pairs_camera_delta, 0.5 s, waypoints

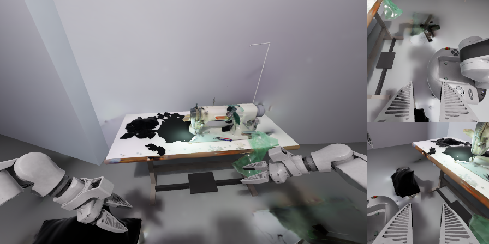R 293 249 700, -69 38 62, 41 -49 77, 71. L -211 348 539, 52 68 51, 11 54 -83, 67. Base. Camera 667, 0 -84 -54

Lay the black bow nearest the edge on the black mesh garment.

R: position x=+0 y=+0 z=+0 rotation rx=-0.2 ry=+0.0 rz=+0.0 grip=-1 | L: position x=+0 y=+0 z=+1 rotation rx=+0.1 ry=+0.0 rz=+0.0 grip=-1 | base forward=+25 left=+5 turn_left=-0.9
